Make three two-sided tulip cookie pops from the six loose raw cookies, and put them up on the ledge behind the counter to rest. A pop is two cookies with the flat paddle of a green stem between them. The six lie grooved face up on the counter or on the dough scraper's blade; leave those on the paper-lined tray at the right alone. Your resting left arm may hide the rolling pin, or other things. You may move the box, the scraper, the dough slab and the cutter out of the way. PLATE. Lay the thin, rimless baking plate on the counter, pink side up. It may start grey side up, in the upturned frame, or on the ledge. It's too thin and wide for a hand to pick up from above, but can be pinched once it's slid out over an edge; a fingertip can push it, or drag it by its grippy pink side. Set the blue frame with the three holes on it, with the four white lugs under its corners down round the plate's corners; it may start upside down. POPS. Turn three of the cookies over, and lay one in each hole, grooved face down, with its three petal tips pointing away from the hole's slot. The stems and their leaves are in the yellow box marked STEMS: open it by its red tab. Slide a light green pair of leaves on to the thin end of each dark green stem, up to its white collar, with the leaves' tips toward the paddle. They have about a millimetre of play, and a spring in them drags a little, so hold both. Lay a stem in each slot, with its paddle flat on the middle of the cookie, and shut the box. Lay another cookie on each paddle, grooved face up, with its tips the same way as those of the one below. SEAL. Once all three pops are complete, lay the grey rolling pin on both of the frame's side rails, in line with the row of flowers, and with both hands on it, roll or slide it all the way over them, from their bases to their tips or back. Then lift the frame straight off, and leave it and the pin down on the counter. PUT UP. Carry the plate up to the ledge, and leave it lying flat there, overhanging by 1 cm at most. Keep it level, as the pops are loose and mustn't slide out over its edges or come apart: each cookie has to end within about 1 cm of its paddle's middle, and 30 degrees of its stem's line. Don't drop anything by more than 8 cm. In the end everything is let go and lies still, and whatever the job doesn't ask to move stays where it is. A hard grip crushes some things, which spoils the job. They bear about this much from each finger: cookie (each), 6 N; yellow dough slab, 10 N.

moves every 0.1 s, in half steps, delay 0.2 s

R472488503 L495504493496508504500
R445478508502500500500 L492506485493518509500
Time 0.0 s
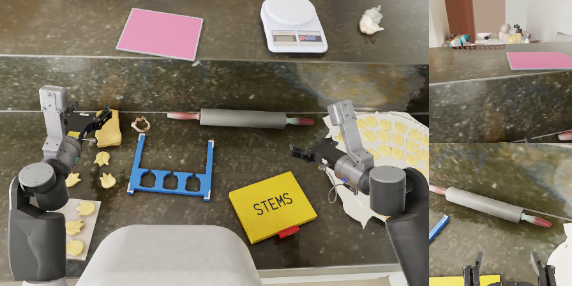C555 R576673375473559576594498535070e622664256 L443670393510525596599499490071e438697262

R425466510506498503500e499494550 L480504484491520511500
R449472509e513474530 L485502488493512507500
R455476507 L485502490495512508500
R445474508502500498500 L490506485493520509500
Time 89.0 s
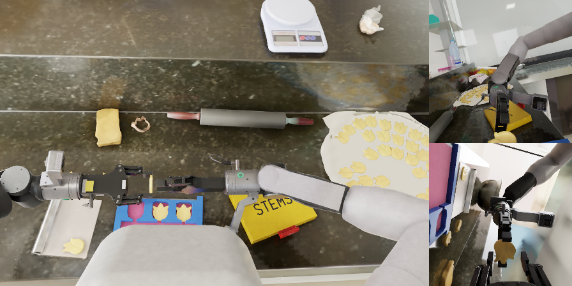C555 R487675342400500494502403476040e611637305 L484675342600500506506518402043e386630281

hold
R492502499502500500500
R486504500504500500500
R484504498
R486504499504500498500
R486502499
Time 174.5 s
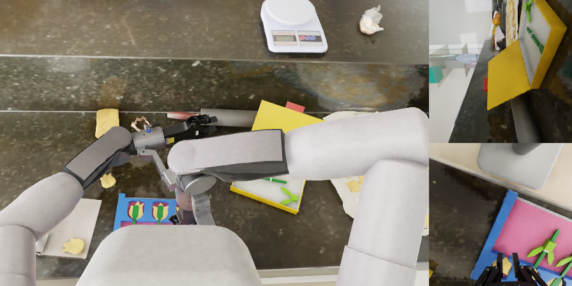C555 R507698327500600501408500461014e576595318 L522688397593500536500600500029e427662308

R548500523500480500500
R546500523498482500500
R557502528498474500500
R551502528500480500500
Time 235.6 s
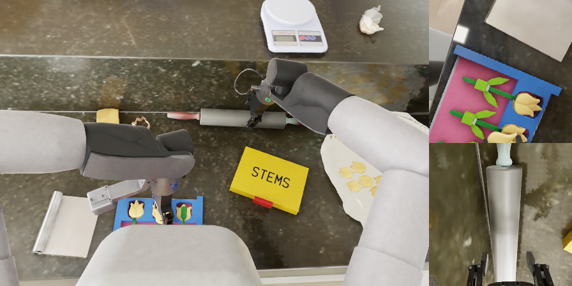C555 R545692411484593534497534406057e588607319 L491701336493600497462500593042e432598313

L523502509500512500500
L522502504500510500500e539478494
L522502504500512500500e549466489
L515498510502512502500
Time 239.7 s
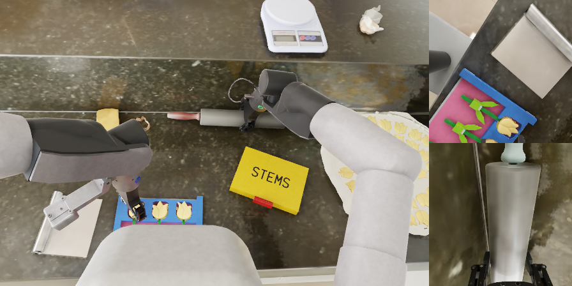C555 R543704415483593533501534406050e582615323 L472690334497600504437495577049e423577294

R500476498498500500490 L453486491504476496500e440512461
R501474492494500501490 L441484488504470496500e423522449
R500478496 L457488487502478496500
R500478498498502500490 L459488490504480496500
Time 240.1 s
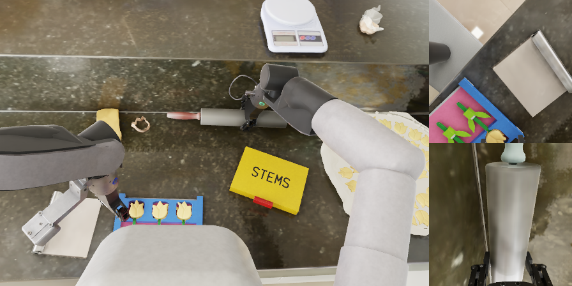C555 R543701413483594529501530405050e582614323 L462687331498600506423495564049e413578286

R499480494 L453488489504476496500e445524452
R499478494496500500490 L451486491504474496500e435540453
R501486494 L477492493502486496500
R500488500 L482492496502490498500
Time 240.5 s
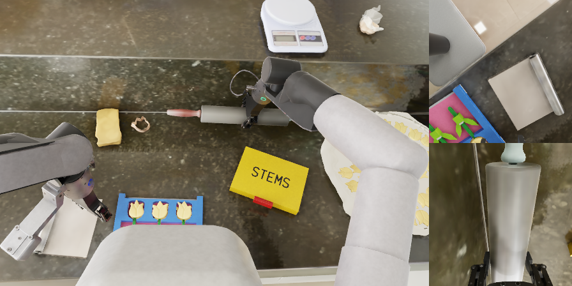C555 R543697412483595527501527404050e582612322 L452685329499600509414495550049e402581278

R500490498 L479494494502488498500e468530478
R500490496498500500490 L476494495502488498500e462536476
R502490496 L485496494500492496500
R502490498 L486496497500492498500
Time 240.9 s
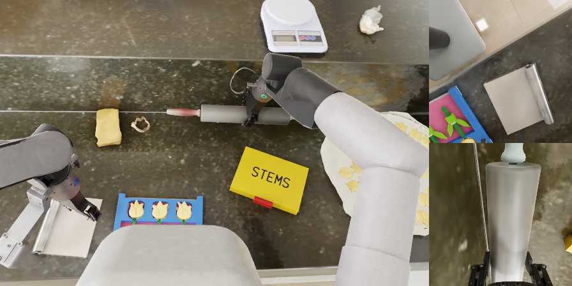C555 R543695412483595526501526403050e581611322 L447684328499599510409495542049e395586272

R500492498498500502490 L486496497502492500500
R500494498 L486496499502492500500e475536487
R500494500 L486496497500494498500e471546487
R498494498 L492498497500496496500
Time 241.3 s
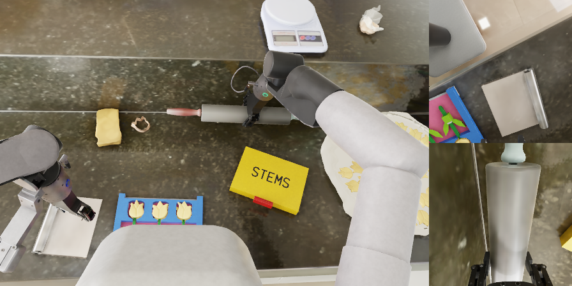C555 R544694411483595524501525403050e581610322 L444683327499599511407495537049e391590269

R498496498 L496498500
hold
hold
hold
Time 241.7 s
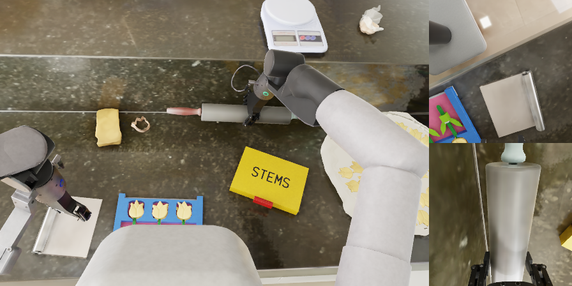C555 R543693411482595524501525403050e582609322 L443683327500599511406496535049e388595267

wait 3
R482498476496500500490
R465498452
R452498439494498499490
R452498437494500501490
R454498441496500502490
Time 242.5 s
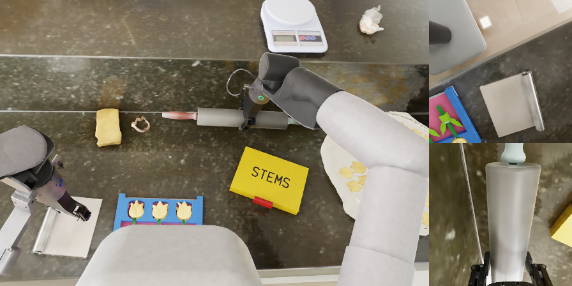C555 R539693405483596522500522403050e583607321 L443683327500599511406496535049e388595267

R454498439496498500490
R454498439494498499490
R454500439494498501490
R456500439494498501490
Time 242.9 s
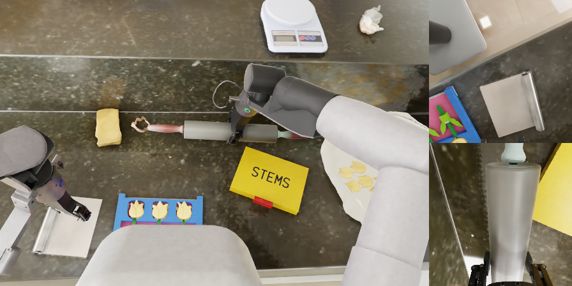C555 R530693393483597518500519402050e585604319 L443683327500599511406496535049e388595267

R454500437
R452498439496498500490
R454500439494498499490
R454500439494498499490
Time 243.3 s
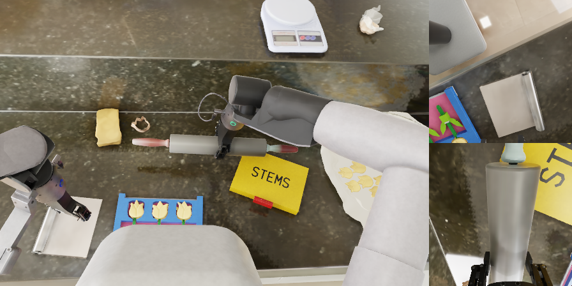C555 R522693380483597515500515401050e586602318 L443683327500599511406496535049e388595267

R452500437494498499490
R452500437
R452500439496498502490
R453502435494498501490
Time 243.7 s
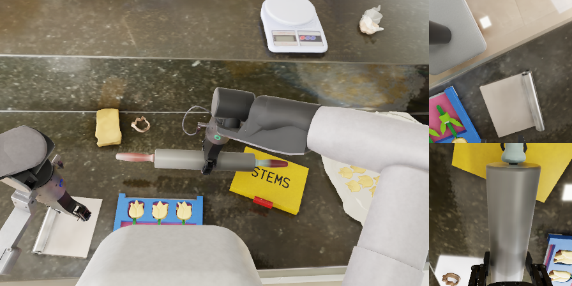C555 R513693369483598511499511401050e584601318 L443683327500599511406496535049e388595267

R454504437492498499490
R453504435492498499490e471488505
R452504437e470484503
R458502439496498500490
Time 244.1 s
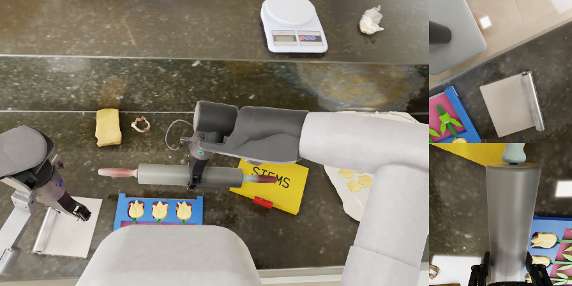C555 R504693356483598507499507400050e582601319 L443683327500599511406496535049e388595267

R458502437494498499490
R452502437494498499490e463486504
R454504437494496499490e458476499
R474502465
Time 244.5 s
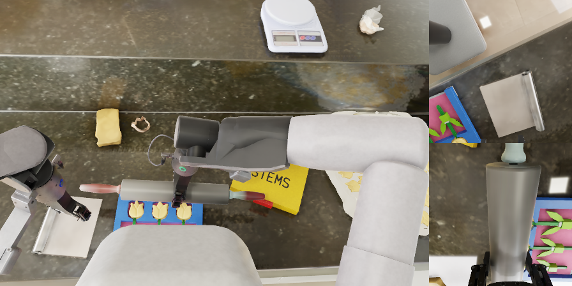C555 R495693344483598504498504400050e577600320 L443683327500599511406496535049e388595267

R481508472498498500490
R479512468e470480495
R476514461e463470492
R486508478500498498490
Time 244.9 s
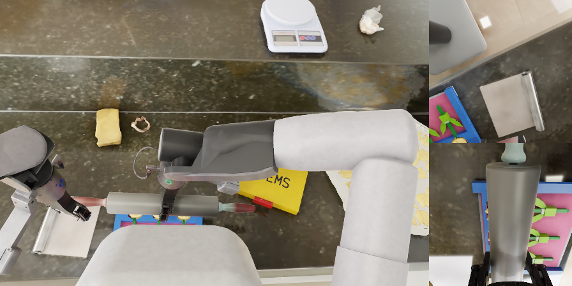C555 R489694336482598501499501400050e571597320 L443683327500599511406496535049e388595267

R495514491
R498520496
R500522496e480488496
R499520494e479484494
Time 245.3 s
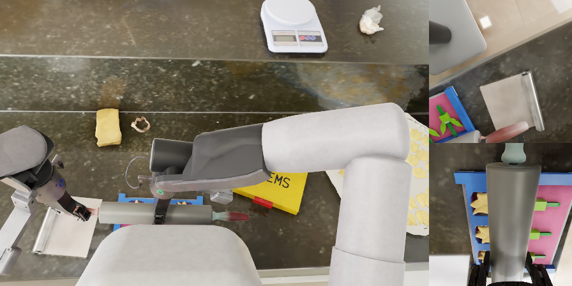C555 R486695333482598501500501400050e566594319 L443683327500599511406496535049e388595267

R502516500
R502514498
R500514498
R500516496
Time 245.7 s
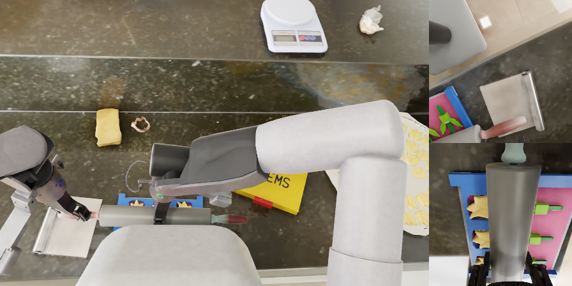C555 R486699332482598501500501400050e564592319 L443683327500599511406496535049e388595267

R500512496
R500506498
R500504498
R500504498
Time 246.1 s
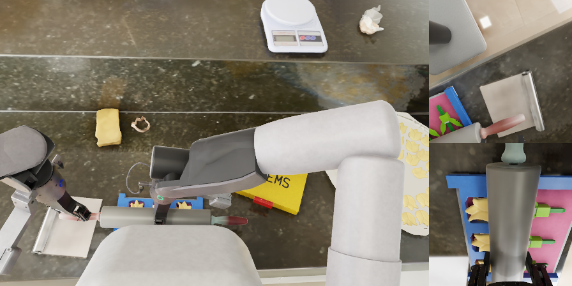C555 R486700332482598501500501400050e564593319 L443683327500599511406496535049e388595267

R500504498
R500504498
hold
hold
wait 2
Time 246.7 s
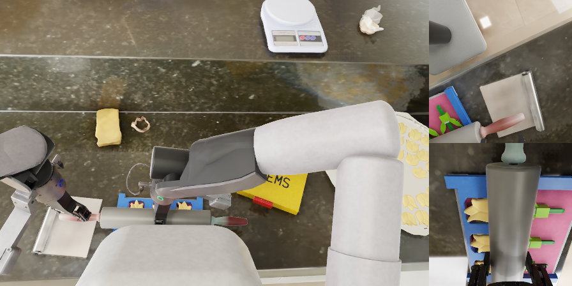C555 R486701332483598500500500400050e564594319 L443683327500599511406496535049e388596267

hold
R500502500
hold
Le494514501
R500502500500500500514 Le494514501
R500502500500500500512
R500500500500500500511
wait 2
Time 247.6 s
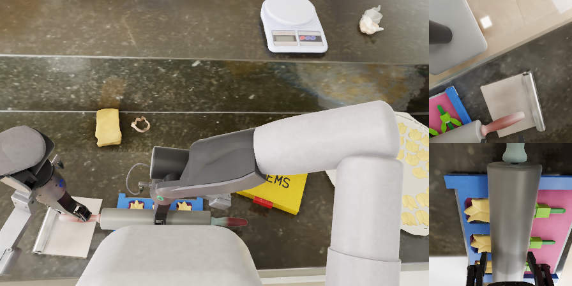C555 R486701332482598501500501400060e564594319 L443683326501599511406497534049e387597267

hold
hold
R502472500 L502508500
R502442500 L500514502
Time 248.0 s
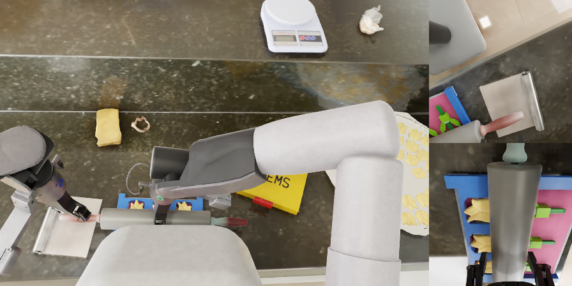C555 R486701332482598501500501400061e564593319 L443683327500599511406496535049e387597267

R498440504 L500514502
R526456505e521458472 L502514502e487536509
R556466504500502500500e542458466 L502516502e487542509
R555474510 L504516498
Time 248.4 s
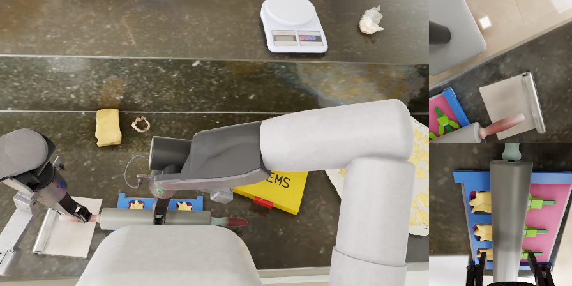C555 R487693331482598500500500400061e566589316 L442685327500599512406496535049e387599268

R546486505500516498489 L500518500
R548494499500528498489 L500520502
R553498498500534498492 L502522502
R549498495500538498500e521472470 L502522502
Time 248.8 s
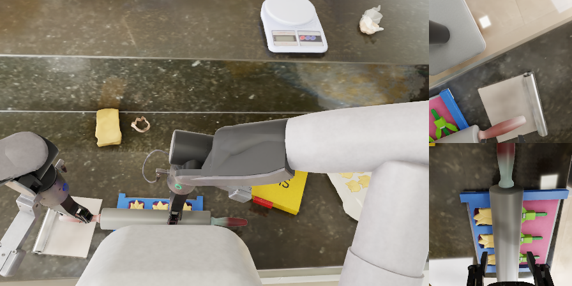C555 R497689332483599501493500400054e573584311 L443688327500599512406496535049e385604270

R545498495500538496500e511468469 L500522502e495524510
R546498499503538494500 L500522502e495526510
R545498497500538496500 L502524502
R545498497500538496500 L502524502
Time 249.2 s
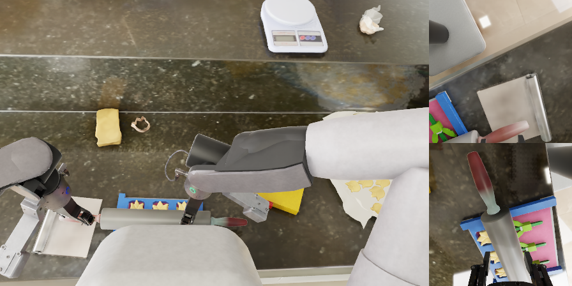C555 R506689331486599505466500406050e577580307 L443692328500599512406496535049e385606271

R544498499502538498500e526492481 L500514502
R544498499502538496500e534500486 L500504500
R543500493498538498500
R541500494500538498500
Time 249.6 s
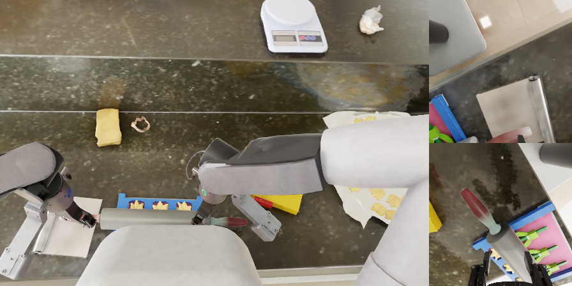C555 R514688330490599509441501419050e580576302 L443696328500599511406496535049e384609272

R545498497500540498500e534504486
R545498497500538496500e543514491
R539500492498538500500
R539500490500538498500
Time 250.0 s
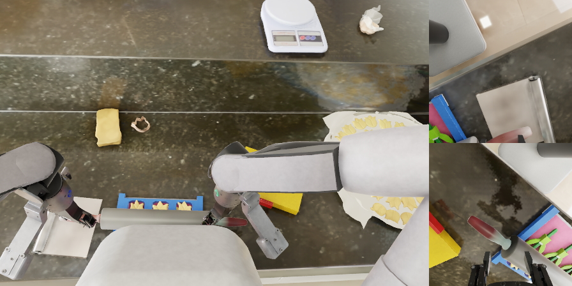C555 R523688329495599511421503439050e585575299 L443696328500599511406496534049e384609272

R539504496500534496500e539522496
R532510497500528498500e547538509
R513510493498518504500
R505514494498506502500
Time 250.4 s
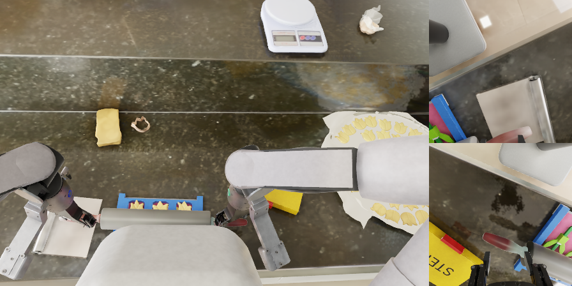C555 R531689328500599512408505461050e591577297 L443696328500599511406496534049e384609272

R502518500e522538522
R502520500e527548525
R494518497
R498516500
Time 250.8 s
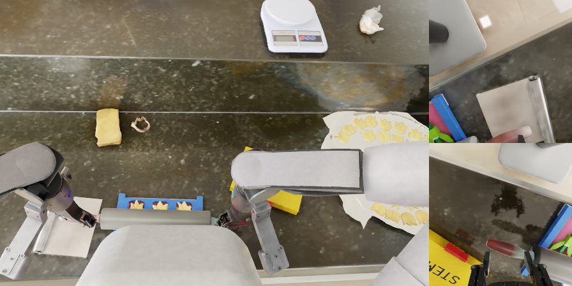C555 R533692328501599512406505465050e596583300 L443696328500599511406496535049e384609272

R500514500500502500500e516534516
R500514500e518540516
R496510498
R498504498
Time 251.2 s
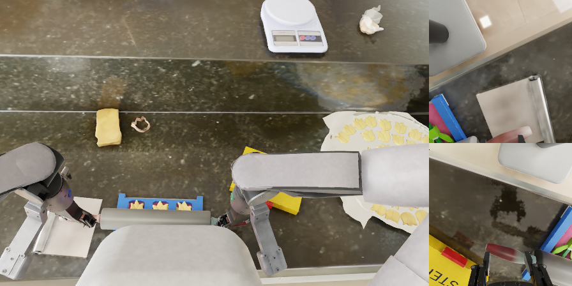C555 R533695328501599511406505465050e599589302 L443696328500599511406496535049e384609272

hold
hold
R496502500 L496504498
R492506499 L492508495
R492508497 L493508493
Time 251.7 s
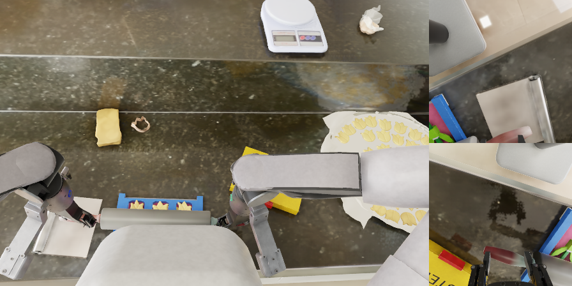C555 R532695328500599511406504466050e600592304 L443696328500599512406496535049e384609272

R494508499e505520511 L497510494
R498510500e507524509 L498512496
R498508500 L500510496
L500506496
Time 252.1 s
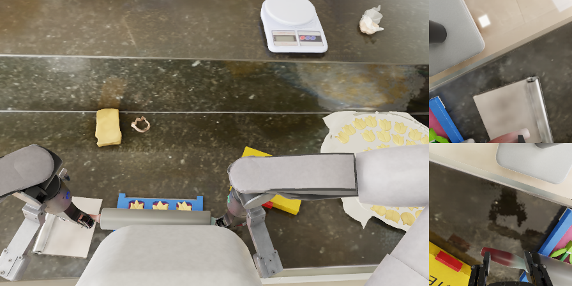C555 R531697328500599511406504466050e599593305 L442697328500599512406496535049e384610271

L500504498
hold
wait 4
R500502502 L500504500
R499502506 L500504504498498500500
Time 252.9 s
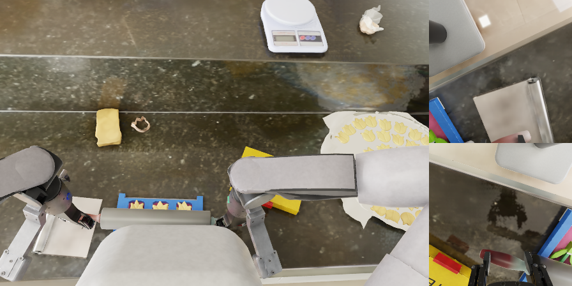C555 R531697328500599511406504466050e600595306 L442697328500599512406496535049e384610272

R500502518496502500500 L500504516494498501500
R501502528492500499500 L501502528490500501500
R500500536492500501500 L500502534490500499500
R500502538490502501500e494518515 L498504536490498499500e520498540
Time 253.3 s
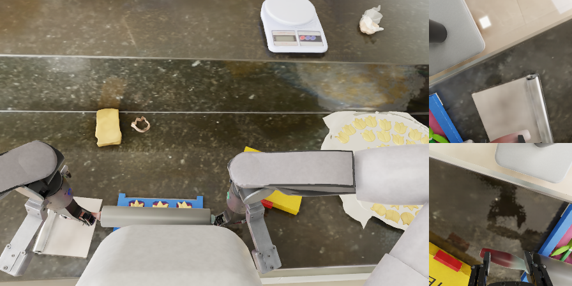C555 R531697330500600510406503466050e600595306 L442697331500599510406496534049e385609274

R500502538490502499500e490518517 L498504536490498501500
R500502538492500499500 L500504536490500501500
R500504536492500499500 L500504536490500501500
R500504536490500499500 L498504538492500501500
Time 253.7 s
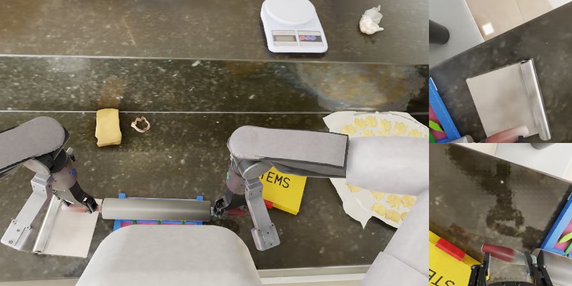C555 R531697338500600503406501466050e598598309 L442697338500600504406499534049e389607282

R502504534492500499500 L498504534492500501500
R503504530494500499500 L497506528492500501500
R504504523494500499500 L498506522494500501500
R503504512 L499506514
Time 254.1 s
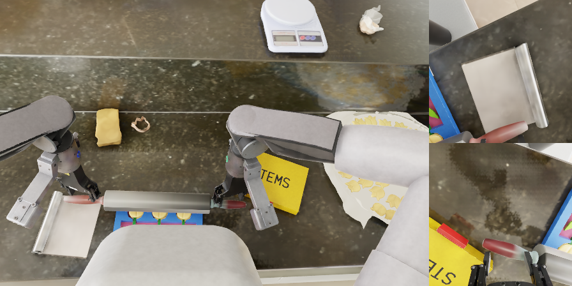C555 R531697345499600498406498466050e594599312 L442697345500600498406501534049e394606290

R501504508 L497506510e515490514
R501504508496500498500 L497506510496500502500e521480514
R503504510 L495506510494498501500
R503504512496500498500 L495506512
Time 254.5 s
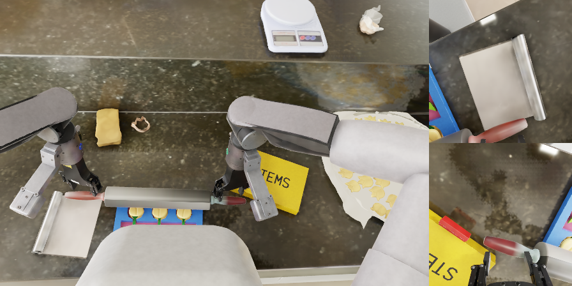C555 R531697348499600495406498466050e593600313 L442697348501600496406502534049e397605293

R503504512 L493506511496500502500
R503504510496500500500 L493506509
R504504502 L492506503
R504504500 L492504499
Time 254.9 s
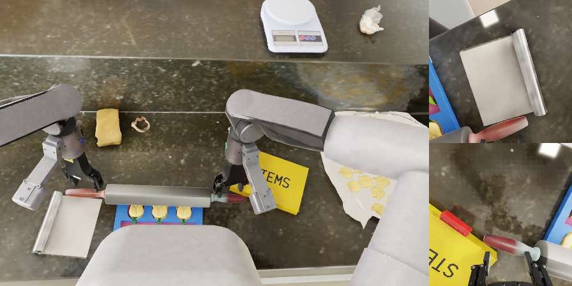C555 R531697351499600493406497466050e591600315 L443697351502600493406504534049e402601296

R502504498 L492506499
R502504498 L492506499
R504504498 L494506497
R504504498 L494506497
R502504498 L494506497
R502504498 L494506497
R504498498 L494500497
R504492498 L494494497
R500462498500498498520 L499474476498498502476
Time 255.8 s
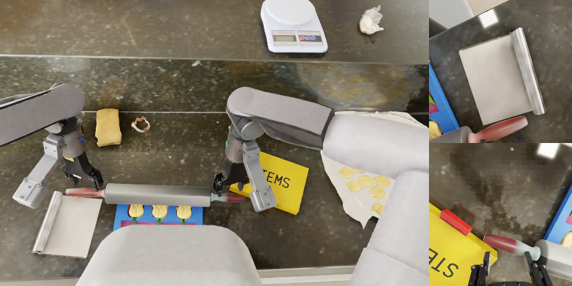C555 R531697351499600492406496467050e590600315 L442697351501600493406503534050e403599296

R496434500502496498520 L507454456500496502476
R483446504506486501514 L522464448500488504484
R475472503506478503500 L534484445498478504500
R472490497504478504500 L532498449495480506500e509478489
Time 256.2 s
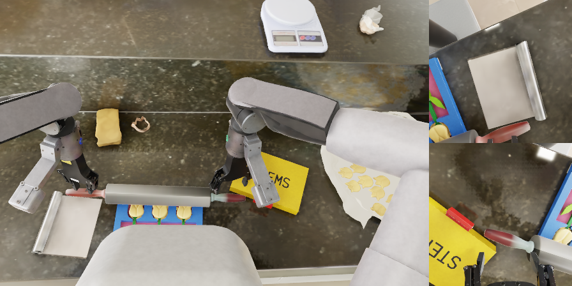C555 R530690351500600492407497464068e590597314 L444692345501600492405504530028e404593293

R468496495502476504500 L532500449495480506500e497494492
R465500492502474504500 L546504445496476502500
R464500494504476504500 L542504446496478504500
R460500494504472504500 L536514446496482504500e496506502
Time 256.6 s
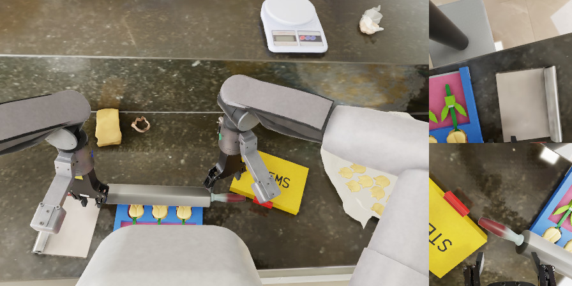C555 R525687351498600495414496450070e589597314 L452692335500599489401502514026e406587291

R457502491504466504500 L536522446496486504500e481526506
R465502492502476504500 L533520455496490500500
R463502492501476506500 L527528459
R456500495503466506500 L525542456e478544516
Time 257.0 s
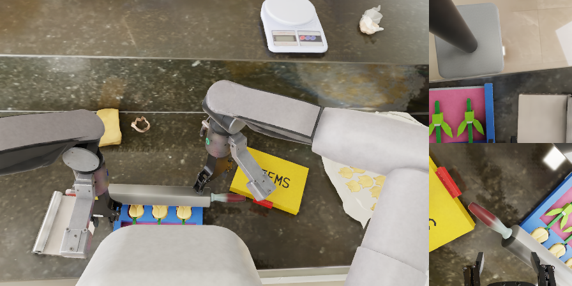C555 R518687351496600498425495434070e586601317 L459695325499599487400499501026e406588291

R476496497504478500500 L518530466e470552513
R476496499506476499500 L512512483
R462498498506468503500e466480500 L504500498
R452500493506462505500
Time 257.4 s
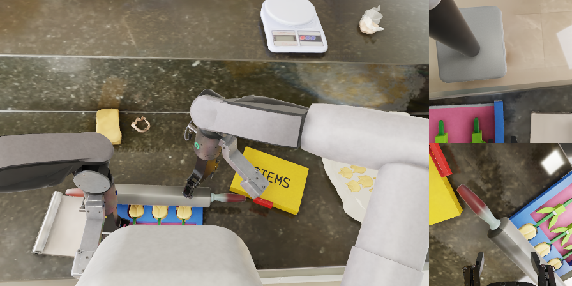C555 R511688350492600498438494421070e581596317 L463700318499599486400499500026e403594293

R452498497506462505500 Le486522500
R447500490503464506500e475508511 Le484524500
R447500492505464507500 L504502498
R452500493503466506500
